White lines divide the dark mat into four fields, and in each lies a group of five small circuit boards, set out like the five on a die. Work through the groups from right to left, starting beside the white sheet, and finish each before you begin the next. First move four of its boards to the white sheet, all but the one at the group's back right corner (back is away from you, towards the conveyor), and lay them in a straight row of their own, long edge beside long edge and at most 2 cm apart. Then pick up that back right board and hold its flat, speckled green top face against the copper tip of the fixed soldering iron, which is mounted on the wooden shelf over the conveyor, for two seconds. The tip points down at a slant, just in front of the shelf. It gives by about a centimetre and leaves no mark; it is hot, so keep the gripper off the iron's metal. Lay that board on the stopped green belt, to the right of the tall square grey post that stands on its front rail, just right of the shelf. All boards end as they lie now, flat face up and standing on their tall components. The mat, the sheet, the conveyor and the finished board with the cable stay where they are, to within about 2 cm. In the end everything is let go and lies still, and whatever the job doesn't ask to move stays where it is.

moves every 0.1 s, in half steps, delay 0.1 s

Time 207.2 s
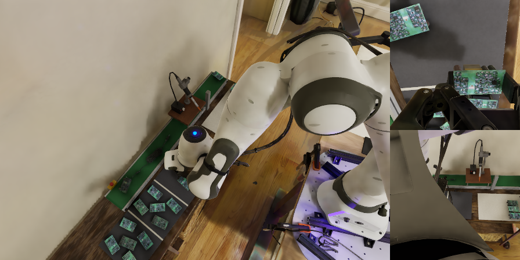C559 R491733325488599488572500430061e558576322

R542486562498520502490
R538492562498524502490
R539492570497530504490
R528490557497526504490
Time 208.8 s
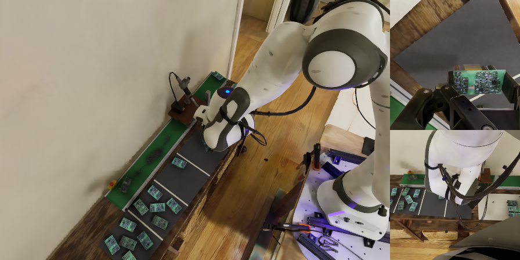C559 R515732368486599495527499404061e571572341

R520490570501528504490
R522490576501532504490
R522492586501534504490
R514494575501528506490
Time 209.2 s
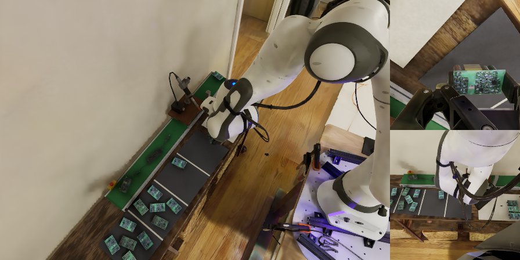C559 R521731378485599497513499401061e574572344

R515494579499528506490
R516498583499532506490
R521500592499534504490
R514502575497528504490
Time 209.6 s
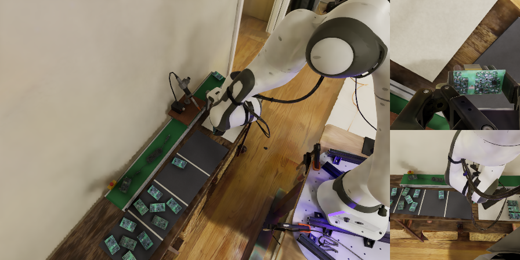C559 R526730389484599501498501400061e576572346

R513506577497528504490
R513508583497530504490
R517510593499534504490
R511514578499528504490
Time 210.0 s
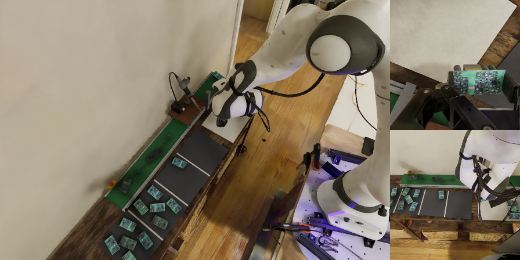C559 R531728399485599503484501401061e578572348

R513518583499528506490
R512520587497530506490
R517518597497534504490
R512518585499528504490
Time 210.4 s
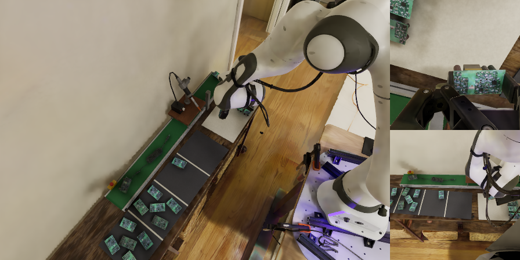C559 R536728412486599506468501405061e579574351

R510518586499528504490
R510520588499530506490
R512520599499532506490
R508520588499526504490
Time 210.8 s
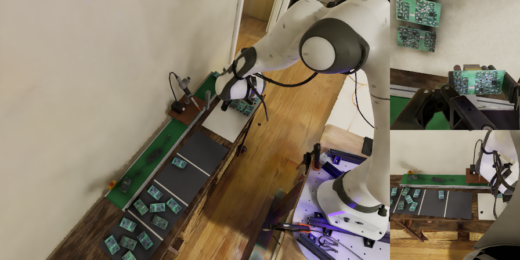C559 R539728423486599508455501411061e579577353

R509528592499522504490
R509534594499518504490
R510538602499516504490
R508536586499512504490
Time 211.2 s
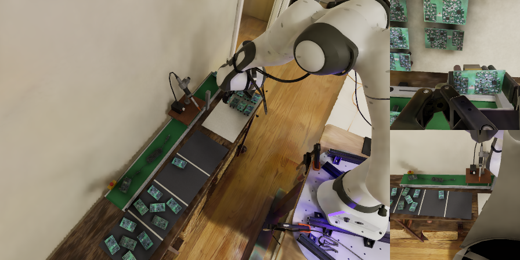C559 R542728433487599509447501415061e579580356

R504552571499508506490
R498564554499504506490
R496568546
R491558535
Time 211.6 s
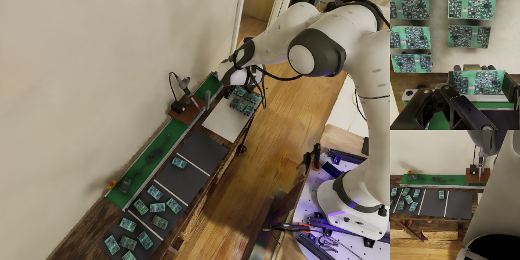C559 R545733442488599509443501418061e579587360

R486554526
R485548520501500506490
R486542516501500506490
R488538514501500506490
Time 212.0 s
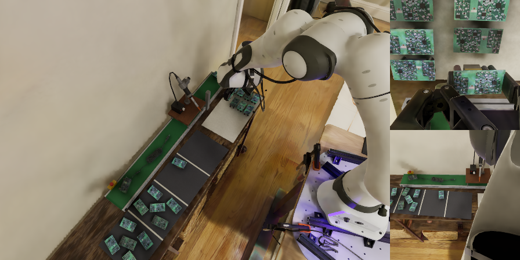C559 R545738443489599509443501418061e578592362

R490536515501500506490
R490534515501502506490
R490532515503502508490
R490532515503502508490
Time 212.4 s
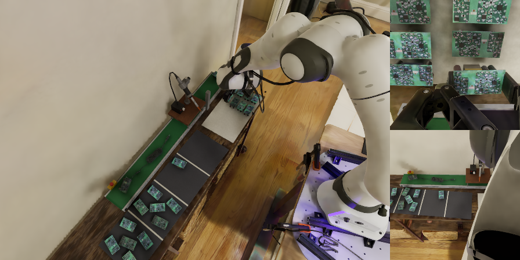C559 R545741442489599508444501417061e578594363

R492532513503502508490
R494530511503500507490
R492528513503500507490
R492524515503500507490
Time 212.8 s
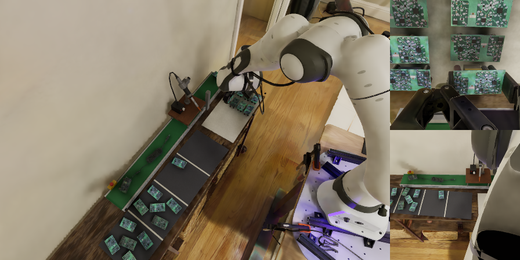C559 R546743442489599508443501418061e578595363

R490520515503500508490
R490518517503500508490
R490518517503500508490
R492518517503500507490
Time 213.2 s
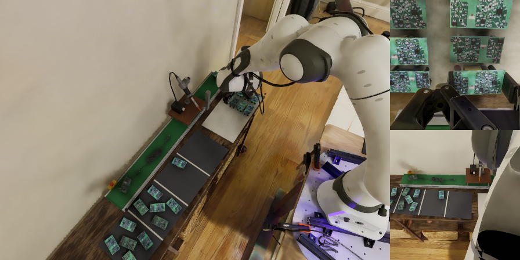C559 R546743442489599508443500418061e578595363

R494518515503500507490
R496516512
R497510508
R497502504
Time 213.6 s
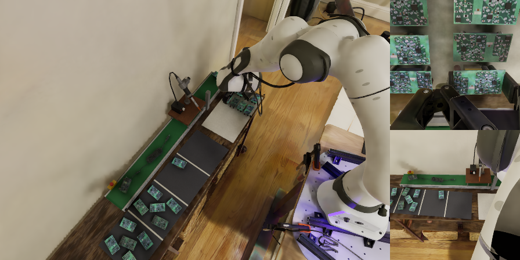C559 R545746444486598510443500418061e579597365

R496496499
R496494497
R499494496
R501496496
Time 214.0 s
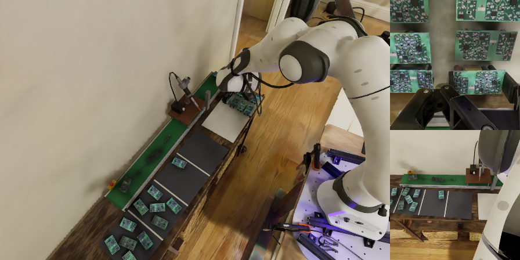C559 R544746444485598510443500418061e579598365

R503496496
R503496496
R503496496
R503496496
R503496496
R503496494
R503496494
R503496494
R503496494
R503496494
R503496494
R505498497
R504498499
hold
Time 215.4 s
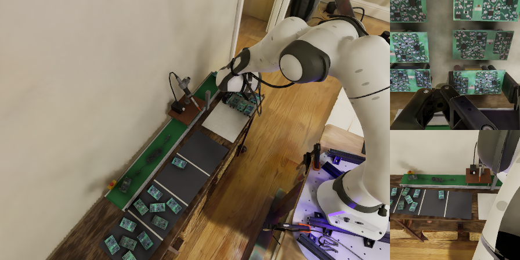C559 R544745444485598510443500418061e579598365

hold
hold
hold
hold
R498502500500500500515
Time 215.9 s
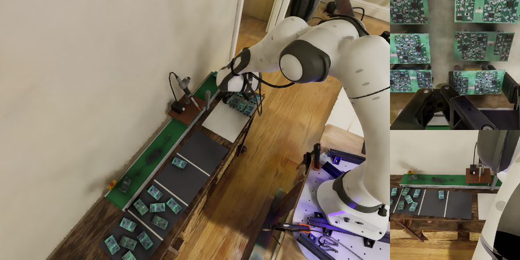C559 R545745444485598510443500418061e579597365

R500502500500500500515
R500502500500500500515
R500502500500500500509
hold
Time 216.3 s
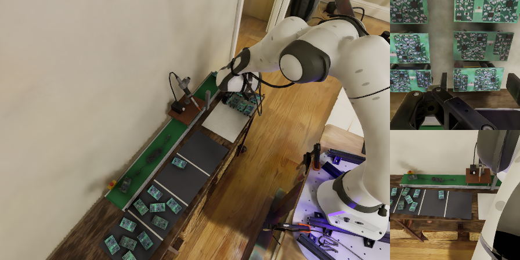C559 R545745444485598510443500418076e579597365

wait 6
R503484496
R505466491
R497442477
R489422462
R476426438498498498500
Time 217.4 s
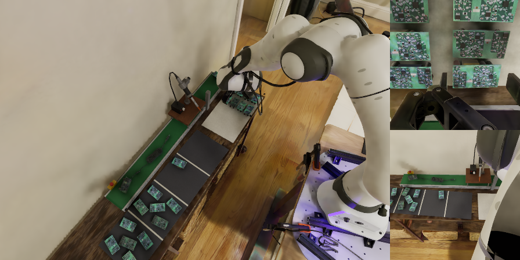C559 R544742443485598510443500418076e579594364

R469440417
R469458407498498498500
R469476403
R471486405
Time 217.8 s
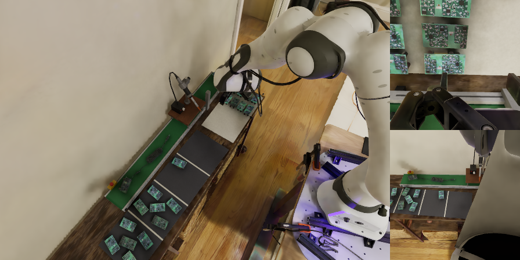C559 R538733431486599509446499416076e577585357

R469490407500500500500
R465492408500500500483
R460490410500500502483
R458488411502500502484
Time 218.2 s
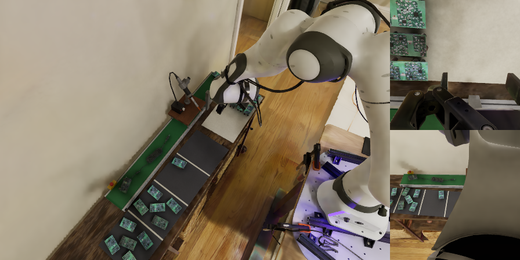C559 R534734417487599508448500415059e573581351

R468486439
R466486439
R463486436502502502500
R454486425
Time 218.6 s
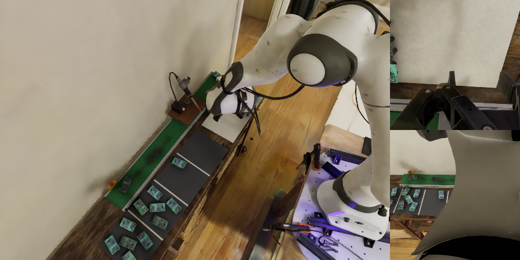C559 R529734407486599508449500414058e571579347

R462488442
R456488439502500502500
R452488437
R448486428501500504500
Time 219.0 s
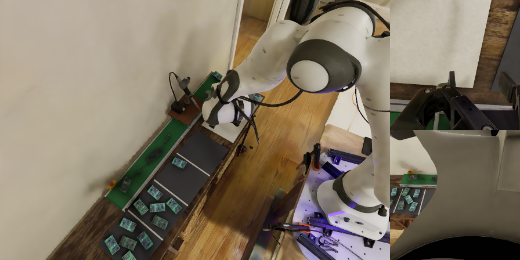C559 R524733397486599508450500413058e568577343

R457488445
R454488441
R450488440501500504500
R443486431
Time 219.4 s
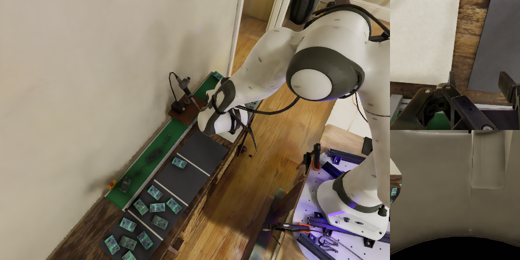C559 R518733388486599508452500412058e565577338

R453488447
R449488444
R446488442502500502500
R440488437
